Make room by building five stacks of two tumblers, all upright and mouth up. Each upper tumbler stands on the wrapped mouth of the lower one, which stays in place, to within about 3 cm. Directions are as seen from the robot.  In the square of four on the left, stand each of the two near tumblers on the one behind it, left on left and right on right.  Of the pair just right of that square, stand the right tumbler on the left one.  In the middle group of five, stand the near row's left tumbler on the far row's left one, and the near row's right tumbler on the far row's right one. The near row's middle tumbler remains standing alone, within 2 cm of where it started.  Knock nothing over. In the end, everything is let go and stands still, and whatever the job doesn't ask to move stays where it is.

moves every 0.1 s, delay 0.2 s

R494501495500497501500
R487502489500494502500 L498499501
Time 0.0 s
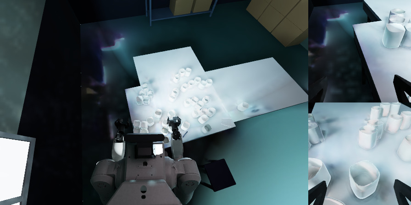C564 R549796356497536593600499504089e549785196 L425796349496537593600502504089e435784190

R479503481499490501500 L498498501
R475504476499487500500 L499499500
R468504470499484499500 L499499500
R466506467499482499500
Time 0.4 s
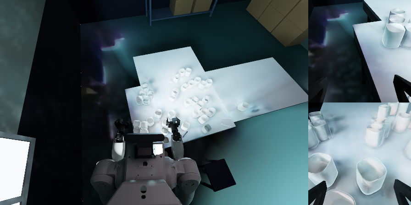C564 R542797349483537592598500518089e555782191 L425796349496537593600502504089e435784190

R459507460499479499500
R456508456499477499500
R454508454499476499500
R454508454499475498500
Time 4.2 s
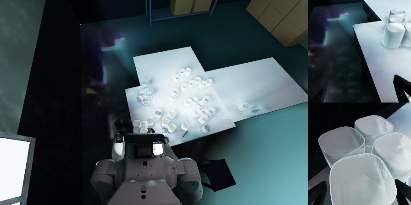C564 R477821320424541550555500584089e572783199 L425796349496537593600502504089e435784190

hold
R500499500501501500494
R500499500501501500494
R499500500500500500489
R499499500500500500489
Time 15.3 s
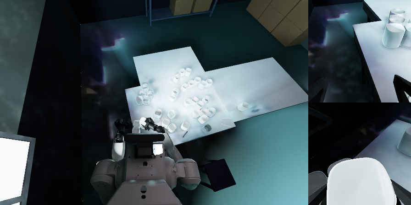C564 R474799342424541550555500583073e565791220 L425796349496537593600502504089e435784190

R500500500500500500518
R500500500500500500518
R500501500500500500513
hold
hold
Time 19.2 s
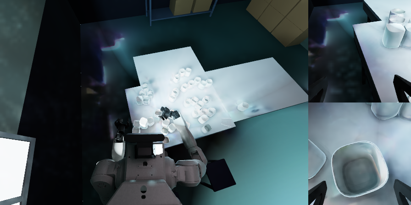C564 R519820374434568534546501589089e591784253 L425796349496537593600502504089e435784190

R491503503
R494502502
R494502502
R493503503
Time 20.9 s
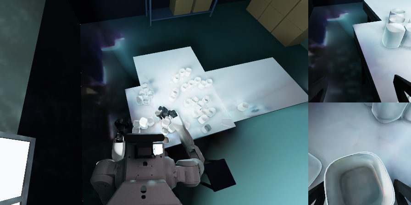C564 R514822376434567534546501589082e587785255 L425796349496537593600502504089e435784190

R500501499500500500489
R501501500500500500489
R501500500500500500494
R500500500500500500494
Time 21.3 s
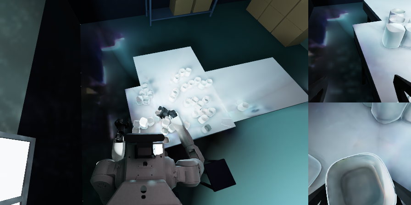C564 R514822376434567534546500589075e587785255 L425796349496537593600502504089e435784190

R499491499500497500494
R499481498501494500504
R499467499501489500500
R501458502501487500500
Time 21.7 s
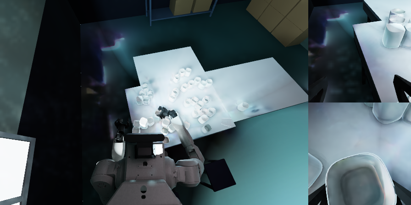C564 R513821374433567531543501590075e589784257 L425796349496537593600502504089e435784190

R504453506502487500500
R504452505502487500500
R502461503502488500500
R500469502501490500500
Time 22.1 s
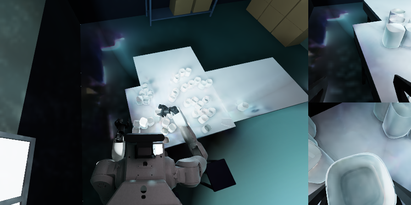C564 R514805374428567518526501597075e595779265 L425796349496537593600502504089e435784190

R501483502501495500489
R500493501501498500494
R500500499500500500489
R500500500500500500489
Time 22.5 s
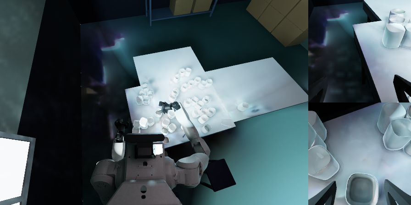C564 R513796376427567514517499598058e598776271 L425796349496537593600502504089e435784190

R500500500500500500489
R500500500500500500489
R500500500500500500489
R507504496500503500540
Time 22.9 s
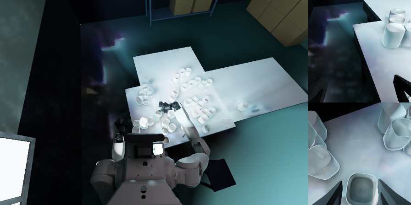C564 R513796376427567513517499598043e598776270 L425796349496537593600502504089e435784190

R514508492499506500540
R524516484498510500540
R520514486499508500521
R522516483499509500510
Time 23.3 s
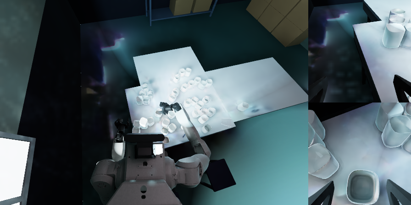C564 R520799374428567520527499596084e600776264 L425796349496537593600502504089e435784190

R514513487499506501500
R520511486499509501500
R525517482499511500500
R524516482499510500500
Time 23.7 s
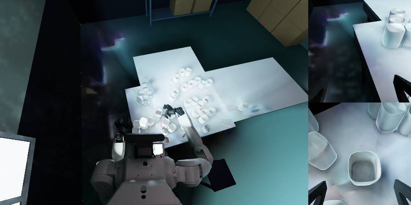C564 R526803370430566527536499593089e602777254 L425796349496537593600502504089e435784190

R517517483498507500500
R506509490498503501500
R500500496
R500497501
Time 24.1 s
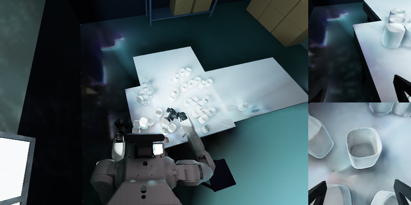C564 R534809364434567533545501589089e603778244 L425796349496537593600502504089e435784190

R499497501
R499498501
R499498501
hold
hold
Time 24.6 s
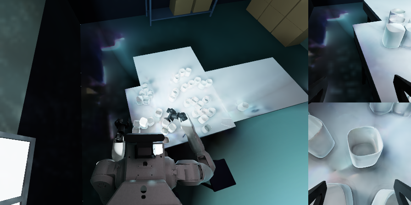C564 R534808365434567533546501589089e603778244 L425796349496537593600502504089e435784190

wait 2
R493505506500499498500
R487510512499497496500
R480514519498495495500
R478516523497494494500
R488508518499497496500
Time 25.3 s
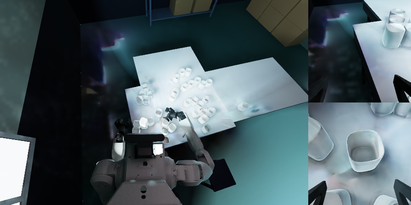C564 R527812368435571529541501591089e601778251 L425796349496537593600502504089e435784190

R489505517500498497500
R488510513500498498500
R486516510499498497500
R490507506
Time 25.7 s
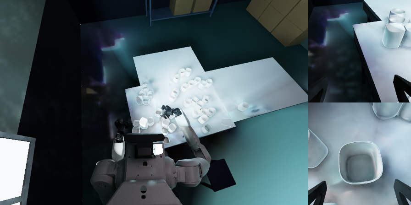C564 R522816374438574526538500592089e597779259 L425796349496537593600502504089e435784190

R492505505
R493508505
R494509505
R492508503
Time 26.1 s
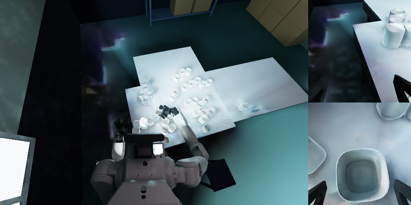C564 R519817376438574525538500593089e594780262 L425796349496537593600502504089e435784190

R494506502
R496506503
R496506503
R495506503
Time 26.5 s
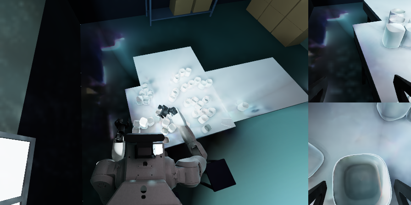C564 R516819377438574525538500593089e592781263 L425796349496537593600502504089e435784190

R495505502
R498504502
R500503501
R501503501
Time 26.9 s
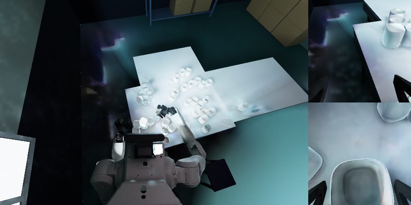C564 R514820377437574525537500593089e591782264 L425796349496537593600502504089e435784190

R501503500
R501503500
R501503500
R501502500
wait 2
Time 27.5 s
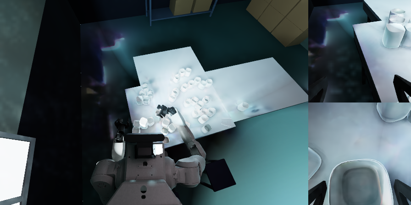C564 R514821378438574525537500593089e591782264 L425796349496537593600502504089e435784190

hold
R501500500500500500493
R501500500500500500493
R500501500499500500486
R500501500499500500486
R500500500500500500486
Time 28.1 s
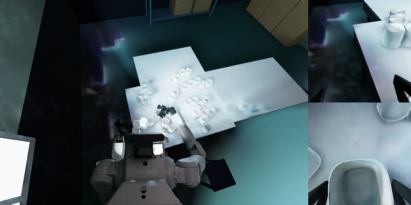C564 R514821378438574525537500593075e591782264 L425796349496537593600502504089e435784190

R500499500500500500486
R500499499500500500493
R500499500500500500493
R501491499500495500493
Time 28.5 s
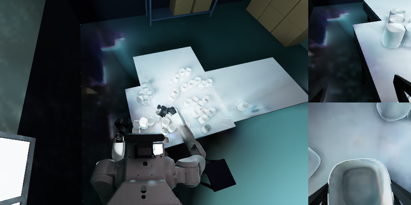C564 R514821378438574525537500593071e591781265 L425796349496537593600502504089e435784190

R501481499499491500490
R503468501500487500490
R505457506502486500490
R504452506502485500490
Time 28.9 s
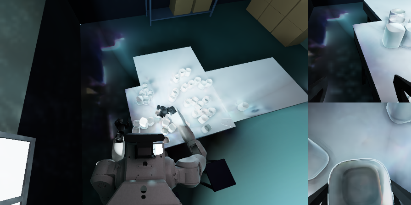C564 R513817375436575515527503596071e594779269 L425796349496537593600502504089e435784190

R502453505502484500490
R501461504502486500490
R500467503502489500490
R500481502501495500490
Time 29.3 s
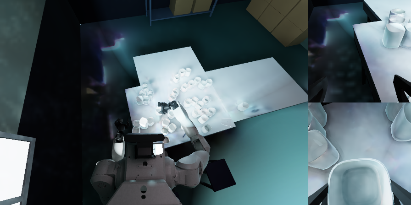C564 R515799377433575502504501600071e599772279 L425796349496537593600502504089e435784190

R500492501
R499498499
R499500498
hold
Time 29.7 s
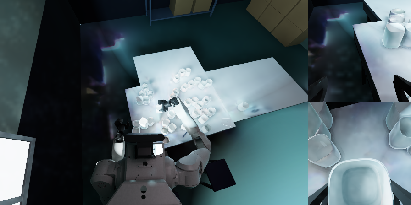C564 R515795378434575501501500600071e600769282 L425796349496537593600502504089e435784190

hold
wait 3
R496500495500497500490
R491501490500495500490
R483501482500492500490
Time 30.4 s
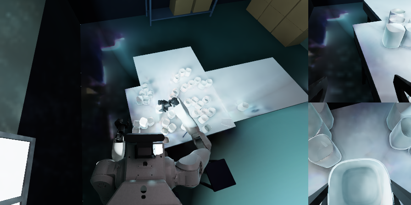C564 R514795377433575501501500600071e600770282 L425796349496537593600502504089e435784190

R479499478500490500490
R476498474500489500490
R474498474501488500490
R478498480501490500490
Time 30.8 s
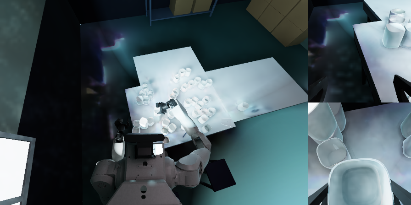C564 R507796368434575491488502599071e599770282 L425796349496537593600502504089e435784190

R479498481501491501490
R481498483501492501490
R483497484501492500490
R488498490501495500490
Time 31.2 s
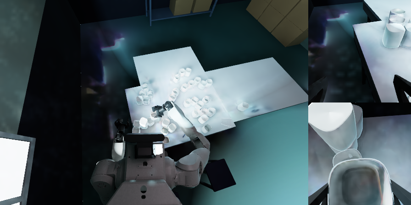C564 R500796359435574483475501597071e598771282 L425796349496537593600502504089e435784190

R490499492501496500490
R491501492500496500490e502496505
R492502493500496500490e503495506
R493500495501497500490
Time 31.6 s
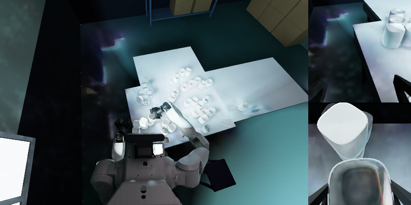C564 R495796354437574478469501595071e597771282 L425796349496537593600502504089e435784190

R497499499501498500490
R498502500
R499505501
R499508501
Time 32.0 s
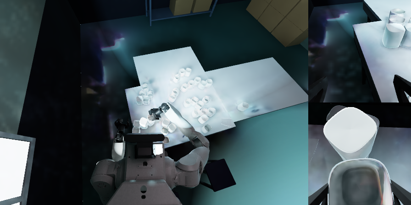C564 R493797352437574476465501594071e597770283 L425796349496537593600502504089e435784190

R499507501
R499504502e503497502
R499501502e503497503
hold
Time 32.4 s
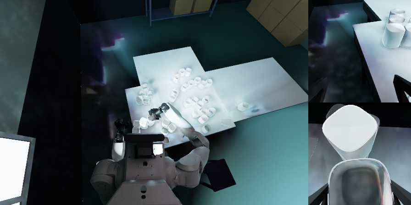C564 R492799351437574476465501594071e597770284 L425796349496537593600502504089e435784190

R503500503
R502500503
hold
hold
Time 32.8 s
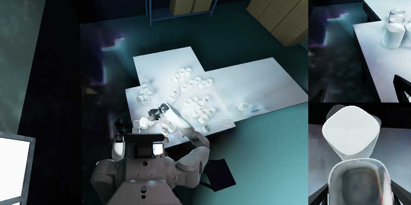C564 R492799351437574476465501594071e598770284 L425796349496537593600502504089e435784190

hold
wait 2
R500500500500500500520
R500500500500500500520
R500500500500500500515
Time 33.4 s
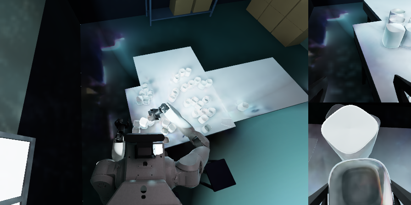C564 R493799352437574476465501594081e598770284 L425796349496537593600502504089e435784190

hold
hold
hold
hold
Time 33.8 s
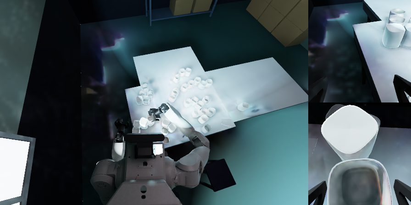C564 R493799352437574476465501594089e598769284 L425796349496537593600502504089e435784190

R502490500
R504479501501500500500
R519470501501502501500
R531465499501505502500
R552486492500509502500
R558508485499511502500
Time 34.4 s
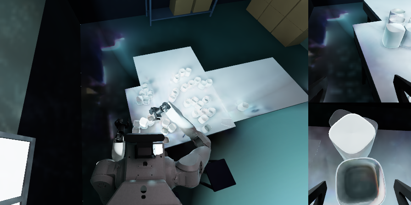C564 R501786354434573481469498595089e605766280 L425796349496537593600502504089e435784190

R544519482497508500500e534488460
R541519481497507501500e530487461
R530509487499506502500
R535507490500507502500
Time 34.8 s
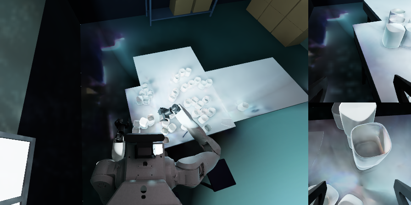C564 R518791349431571486481500598089e617761268 L425796349496537593600502504089e435784190

R531509490499506501500
R535510487498506501500
R530510488499506501500
R533511486499506502500
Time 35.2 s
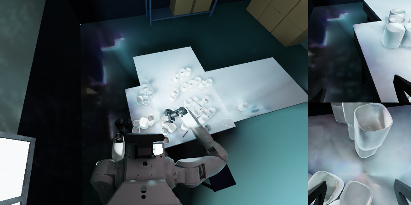C564 R530792348429570493489499599089e625757259 L425796349496537593600502504089e435784190

R531510488499506502500
R533511487499506501500
R531510488499506501500
R533511487498507502500
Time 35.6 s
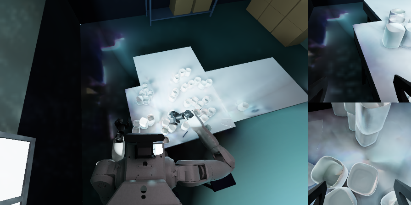C564 R544795345426568500499498600089e632749248 L425796349496537593600502504089e435784190

R532511488499506502500
R534513488499506501500
R533513488498507501500
R533511488498507501500
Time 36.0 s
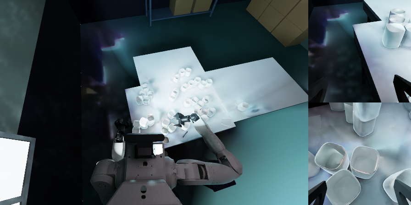C564 R555797343425566506506498600089e637743241 L425796349496537593600502504089e435784190

R533512487499506501500
R533513487499506502500e504489476
R533513487499507502500e501493476
R534513486499508502500
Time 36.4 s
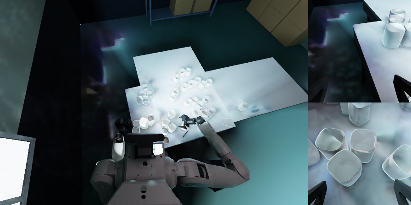C564 R570799340425564514516497599089e641736232 L425796349496537593600502504089e435784190

R531513486498507502500
R545516483498510503500
R558518482500513504500
R560522482500514504500e485512463
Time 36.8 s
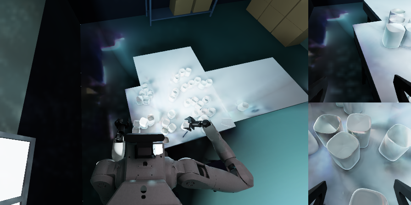C564 R585802338425562522526497596089e640735223 L425796349496537593600502504089e435784190

R557528480499514504500e481519466
R528528489499510504500
R498523497499504502500
R490509504
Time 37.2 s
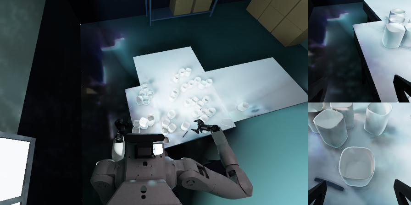C564 R601812332426559532541501591089e637738216 L425796349496537593600502504089e435784190

R498496509
R501495506
hold
hold
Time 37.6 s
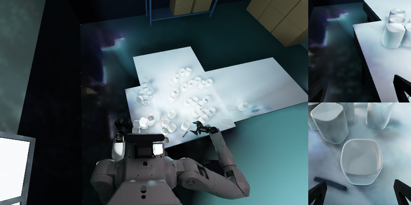C564 R600813334426559533541500591089e635740215 L425796349496537593600502504089e435784190

hold
R492504504
R485508507500501501500
R481511509
R483509511
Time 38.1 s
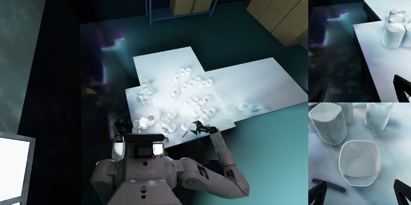C564 R597815335426559533541500591089e635742216 L425796349496537593600502504089e435784190

R486507510
R490506508
R492506507
R493505505
